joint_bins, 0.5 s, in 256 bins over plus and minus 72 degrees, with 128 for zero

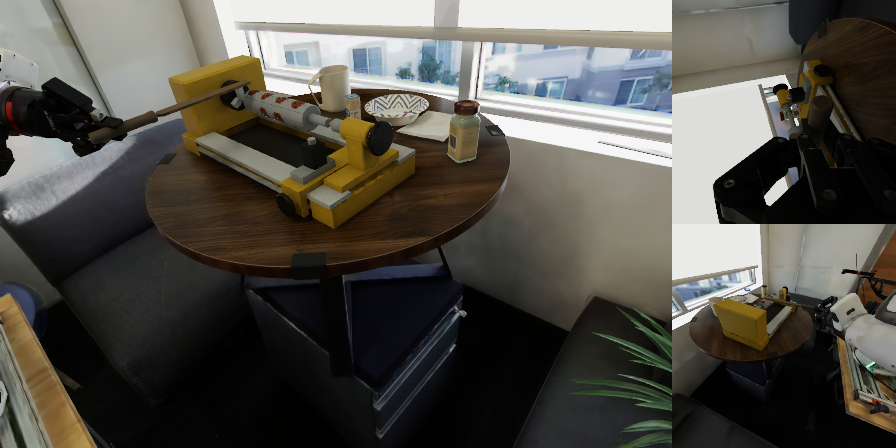R joints 17 -12 34 -154 -65 95 62, 377 73 167, 53 -82 -23, 0 27 -96, 20. Camera 218 -588 370, 54 59 -60, 67 -73 -11

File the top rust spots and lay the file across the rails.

126 129 126 128 124 131 127 0
